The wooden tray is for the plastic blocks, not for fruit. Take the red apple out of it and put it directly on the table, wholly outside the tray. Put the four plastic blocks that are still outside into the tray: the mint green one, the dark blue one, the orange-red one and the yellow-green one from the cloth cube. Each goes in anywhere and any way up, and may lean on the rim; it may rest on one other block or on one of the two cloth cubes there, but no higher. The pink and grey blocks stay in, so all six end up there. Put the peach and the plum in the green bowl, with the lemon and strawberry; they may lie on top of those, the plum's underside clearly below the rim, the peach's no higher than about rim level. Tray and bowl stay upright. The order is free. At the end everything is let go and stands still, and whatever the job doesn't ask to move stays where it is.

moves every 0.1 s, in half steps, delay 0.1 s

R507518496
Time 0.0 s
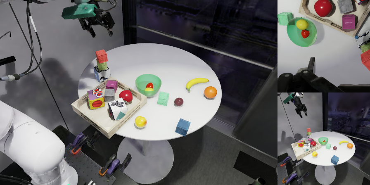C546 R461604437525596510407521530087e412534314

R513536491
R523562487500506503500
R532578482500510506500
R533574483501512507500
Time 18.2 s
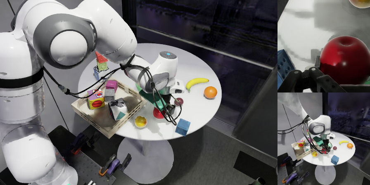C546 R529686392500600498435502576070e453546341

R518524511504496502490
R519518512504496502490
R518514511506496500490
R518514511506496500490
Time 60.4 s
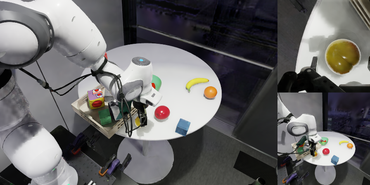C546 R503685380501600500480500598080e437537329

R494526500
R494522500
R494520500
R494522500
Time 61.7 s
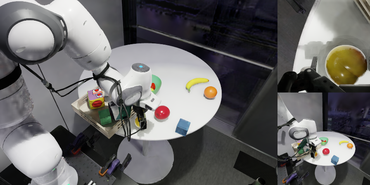C546 R503691380501600499480501598080e440539334

hold
R499500496
R499500496
hold
hold
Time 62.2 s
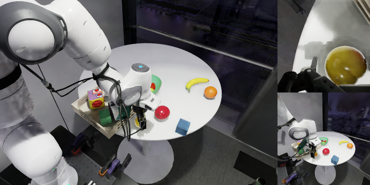C546 R503691380500600500480501598080e440539334

hold
hold
hold
R500498500500500500460
R500496500500500500460
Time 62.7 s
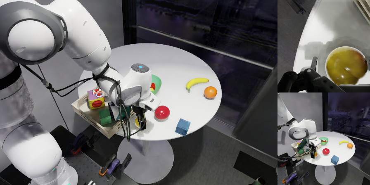C546 R503691380500600500480501598078e440539334

R500496500500500500460
R500496500500500500460
R500496500500500500460
R499496499500500500460
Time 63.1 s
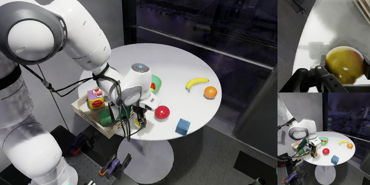C546 R503691380501600500480500598057e440539334

R499496499500500500460
R499496499500500500460
R499476499
R499458499
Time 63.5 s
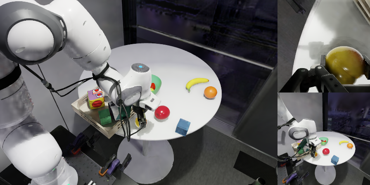C546 R503691380501600500480500598057e440539334

R503420519500498500490
R507386534499496501490
R516378572499490501490
R525384602497484500490
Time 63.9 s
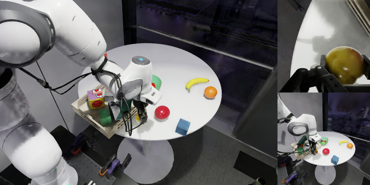C546 R504681384501600502478499598057e436537329

R527418610496484501490
R527450608494484503490
R529476601491484502490
R526496576493488504490
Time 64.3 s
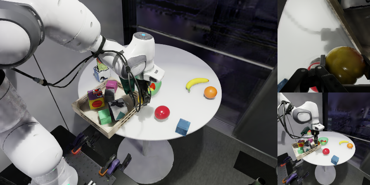C546 R506665398502600503470497595057e433536327

R529504579493488504490
R528506585493486504490
R529504598493484504490
R526506585493488504490
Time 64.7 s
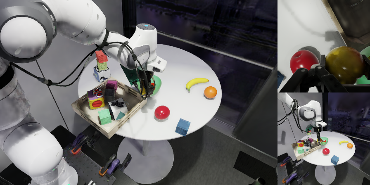C546 R510663409502600503464498593057e436538333

R525512590494488505490
R528516593496486504490
R529520603496486504490
R524520586496488504490
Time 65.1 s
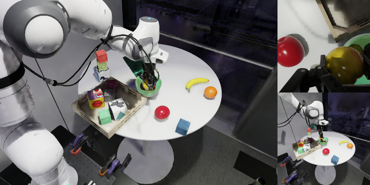C546 R513661420502600503458499591057e440541340

R523532587494488505490
R524542592494488505490
R525548596494488505490
R520548585494490505490
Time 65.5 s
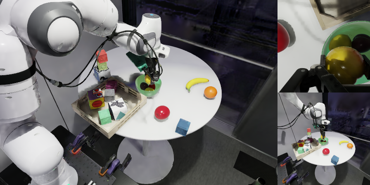C546 R516663431502600502452499588057e444545347

R515558564496492504490
R511564544496494504490
R506564530496496504490
R504560526
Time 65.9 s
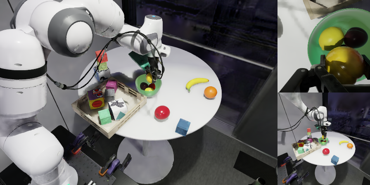C546 R518669438501600501449500586057e449550354

R504554526
R504548526
R504544526
R503540524
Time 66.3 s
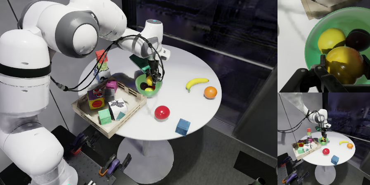C546 R518673439500600500448500586057e450553356

R503540524
R503540524
R503536521
R503532521
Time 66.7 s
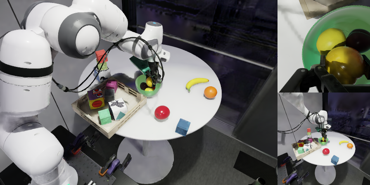C546 R518676440500600500448500586057e451554358

R503526521
R502522520
R502522520
R502522520
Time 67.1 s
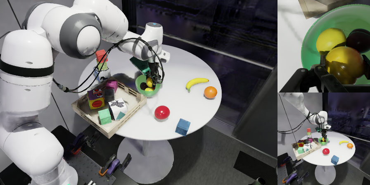C546 R518677440500600500448500586057e452555358

R502520517
R502516511
R503508506
hold
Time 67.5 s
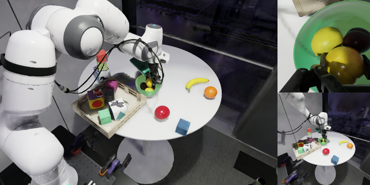C546 R518680442500600500448500585057e452557360

R503496497
R502494496
R500496494
R499496496
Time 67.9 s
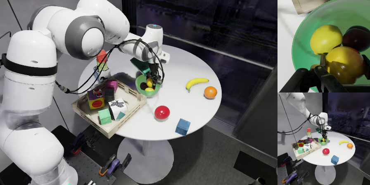C546 R519680443500600500448500585057e453557361

R496498496
R496498496
R496498496
R496498496
R496498496
R496496496500500500515
R496496496500500500515
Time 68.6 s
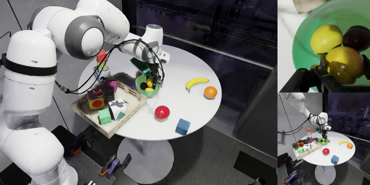C546 R519680443500600500448500585057e453557361

R496476496500500500515
R496456496500500500509
R499432490
R499414482
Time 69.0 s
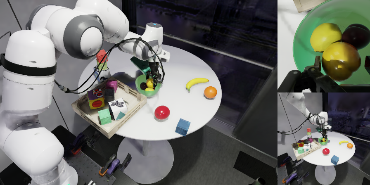C546 R519677443501600501448499585072e452556360

R517408450497494503500
R531408421497488503500
R542436403497484503507
R543464393499482501507
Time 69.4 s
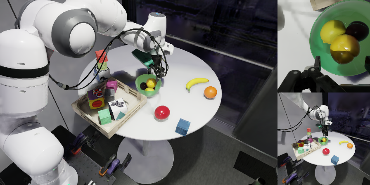C546 R523664438501600501445500584073e450551354

R539486394499480501505
R525500421497484503500
R523506428499484501500
R528510429500482500500
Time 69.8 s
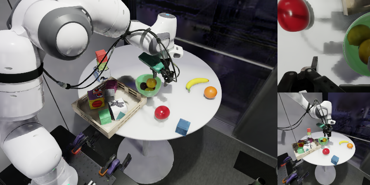C546 R529661423500600500438500579079e449547347

R535514422500480500500
R533512435501484499500
R536512432503484497500
R536512432503482497500
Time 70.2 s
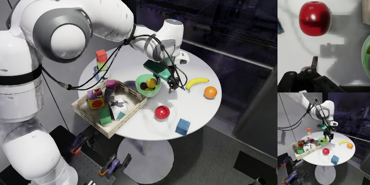C546 R534663412499600499431500573079e450546344

R539512424504480499500
R533510438504484499500
R536510435503484497500
R539512433503484497500
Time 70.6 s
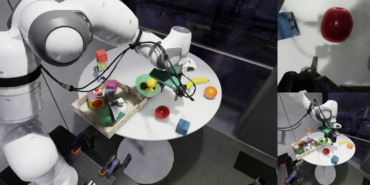C546 R539665402499600499425500566079e451545341

R540514426501482499500
R536510438501484499500
R537514437503484497500
R540518437503482497500
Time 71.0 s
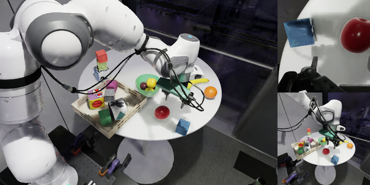C546 R545667391498600499420499560079e453545338

R542522433503482497500
R538520441502484496500
R536526451502488496500
R530532465500490497500
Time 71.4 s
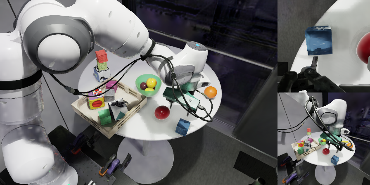C546 R549669381499600500416499554079e454545336

R527534473501494499500
R527536479501494499500
R528532483
R526528484
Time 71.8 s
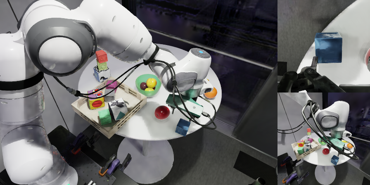C546 R551672375498600500414499550079e456546335

R525524488
R523522490
R523522490500498497500
R523522490
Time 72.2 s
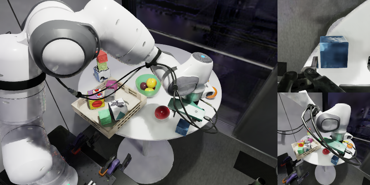C546 R552675373498600500413499550079e458547336

R523520493
R520516495
R518514499
R518512502
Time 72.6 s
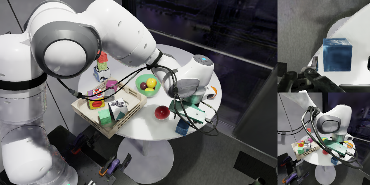C546 R553676371498600500413499549079e459547336

R517510504
R517510504
R515510502
R513506502
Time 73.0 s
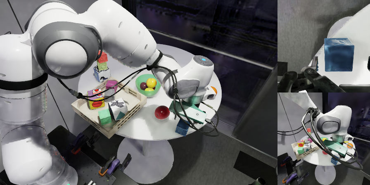C546 R554677371499600500413499549079e459548336

R510504505
R505500506
R503498506
hold
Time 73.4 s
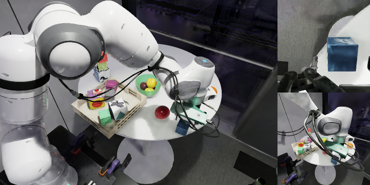C546 R555678372500600500413500549079e460548336

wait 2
R497500497
R497500497
R497500497
R496500498
R496500498
R496500498
R496518498500498500500
R496532498
R496542498500496500500
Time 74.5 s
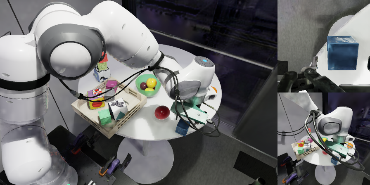C546 R556678372500600500413500549079e461549336

R500544500
R501538501
R501530501
R503524503
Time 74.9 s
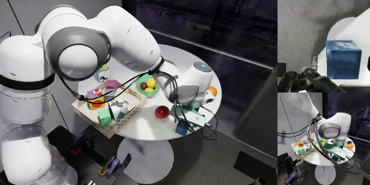C546 R555684372499600499412499548079e463551338

R503522503503496497500
R503522503
R501522501
R503516500
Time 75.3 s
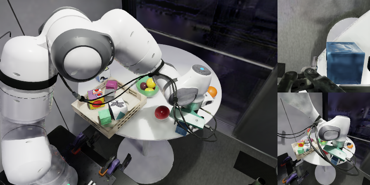C546 R555687372499600499412499547079e465552338

R501510501
R503504503
R503500503
hold
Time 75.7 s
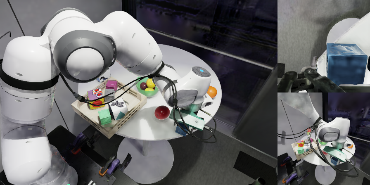C546 R555689372499600499411499546079e465553339

hold
hold
hold
hold
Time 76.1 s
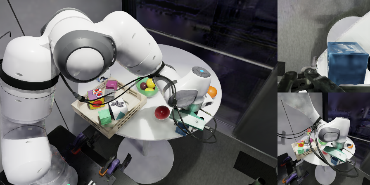C546 R556688372499600500411500546079e465553339

hold
hold
hold
hold
R499498499500500500460
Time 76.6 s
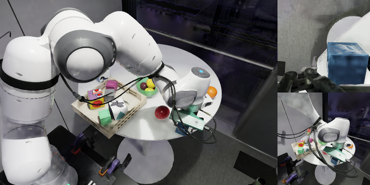C546 R555689372500600500411500546079e465553339

R499498499500500500460
R499496499500500500460
R499496501500500500460
R499496501500500500460
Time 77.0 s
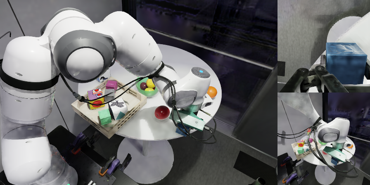C546 R555689372500600500411500546056e465553339

R497496500500500500460
R497498500500500500460
R499496499500500500460
R499478499500500500460
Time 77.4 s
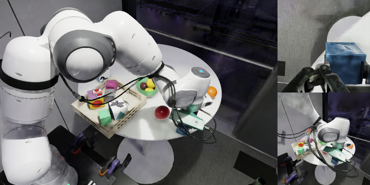C546 R555689372500600500411500546045e465552338

R497458500
R493432504
R483412505
R455398519
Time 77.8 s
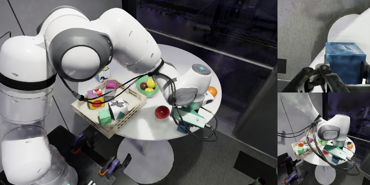C546 R556684373501600502411500546045e463550337

R433390534
R414410543494504503490
R407432546494506503490
R406452542493506501490
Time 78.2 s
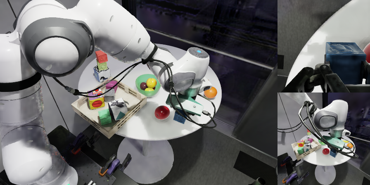C546 R549669379501600503411499545045e454544334

R428470525493506501490
R431478525493506501490
R429480526493508501490
R423480534493508501490
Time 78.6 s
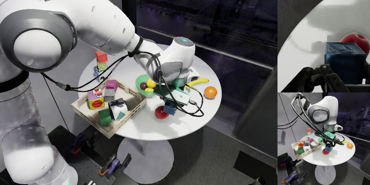C546 R538665386500600504411499545045e446541332

R435480529493506501490
R433480531493506501490
R431482531493508501490
R423482537492508500490
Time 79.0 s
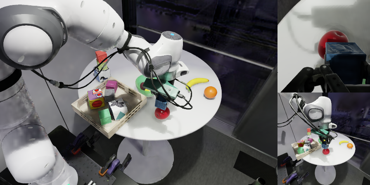C546 R528663393500600504411498546045e442539331

R436486528492508500490
R433486531493506498490
R433486531493506498490
R427488536493508498490
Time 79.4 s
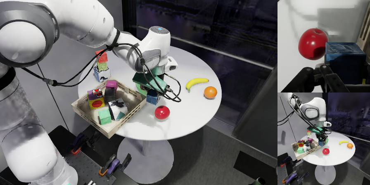C546 R517662400499600503412498547045e437538331

R441488530493508498490
R438490532493508498490
R436494534494508500490
R427496539494508500490
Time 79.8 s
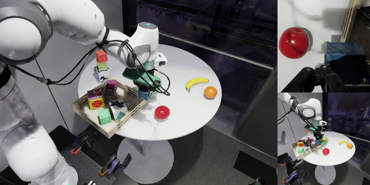C546 R507661406499600503412498548045e434537330

R442496531493506498490
R440504532494506497490
R440512535494506497490
R436522539494508497490
